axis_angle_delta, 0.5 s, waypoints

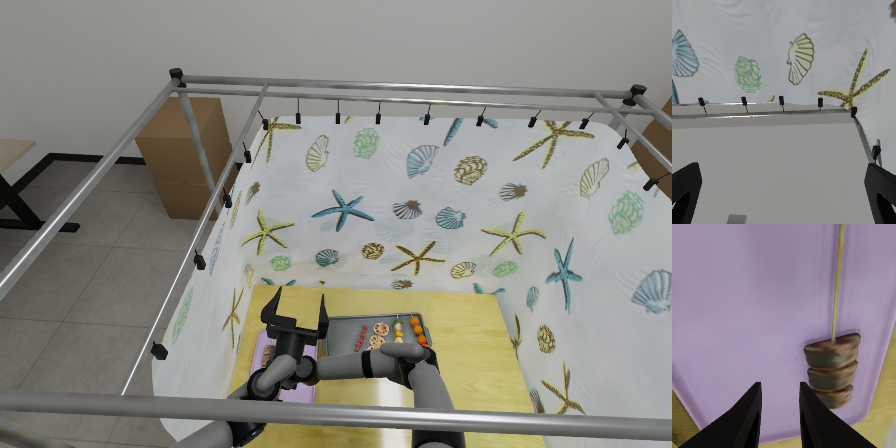R 312 187 100, 19 14 -97, 6 99 15, 21. L 324 100 578, 99 -8 13, 7 99 10, 89. Camera -65 16 1212, 69 2 -72, 6 -100 2

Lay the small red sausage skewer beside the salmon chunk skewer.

right position: 1.9 -13.7 3.8; rotation: -0.07 -0.07 -0.99 11.3; gripper: 3.2
left position: 0.0 0.0 0.0; rotation: -0.70 0.20 0.69 0.4
